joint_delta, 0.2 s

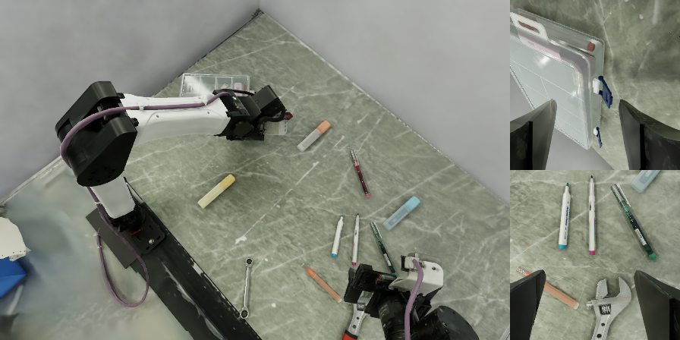R joints 13 72 48 -20 -16 -15, 318 -193 137, 62 43 -65, 57 -82 0, 88. L joints -12 107 69 -33 -29 38, 386 321 56, 40 39 -83, -60 -57 -56, 61. Camera 162 4 748, 21 22 -95, 72 -69 0

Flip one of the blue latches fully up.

R500500500500500500501 L495501490503500494501
